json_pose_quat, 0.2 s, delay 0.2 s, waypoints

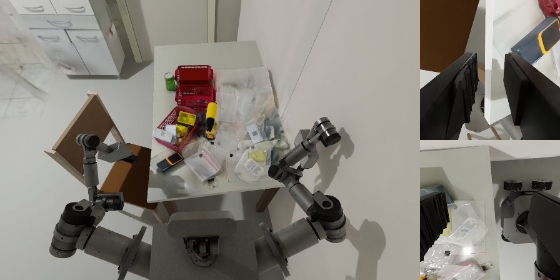R 340 -443 229, -5 1 -100, -100 1 5, 72. L 448 357 107, 11 -48 -87, 3 -87 49, 24. Camera -148 -11 1242, 53 -3 -85, -4 -100 1
{"right": {"position": [0.340, -0.443, 0.229], "rotation": [0.014, 0.703, -0.710, -0.019], "gripper": 0.072}, "left": {"position": [0.448, 0.357, 0.107], "rotation": [0.252, 0.966, 0.030, 0.047], "gripper": 0.024}}

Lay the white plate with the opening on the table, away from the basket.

{"right": {"rotation": [0.014, 0.703, -0.711, -0.018]}, "left": {"position": [0.531, 0.312, 0.118], "rotation": [0.448, 0.881, 0.116, 0.097], "gripper": 0.023}}
